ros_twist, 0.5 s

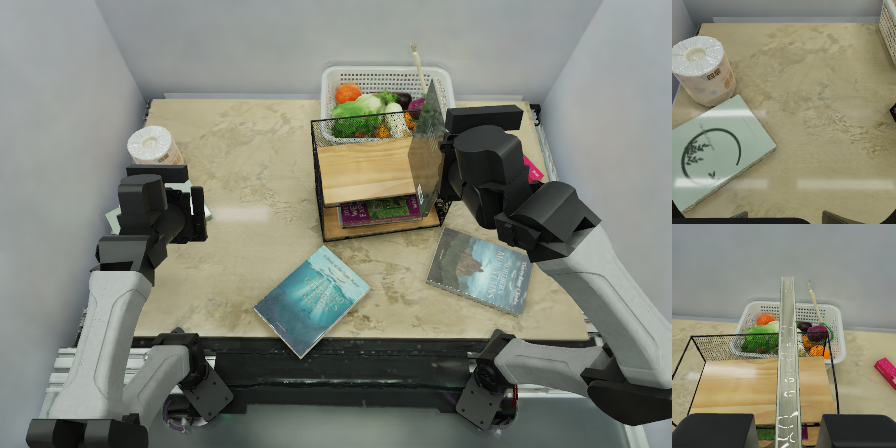R 264 -160 361, 88 12 -45, 13 -99 -3, 9. L 251 309 192, 76 1 -65, 1 -100 0, 60. Camera -158 14 939, 49 0 -87, 1 -100 1

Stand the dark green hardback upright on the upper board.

right_twist: {linear: {x: 0.112, y: 0.019, z: -0.015}, angular: {x: 0.00, y: 0.00, z: 0.00}}
right_gripper: {position: 0.000}
left_twist: {linear: {x: 0.000, y: 0.000, z: 0.000}, angular: {x: 0.00, y: 0.00, z: 0.00}}
left_gripper: {position: 0.060}
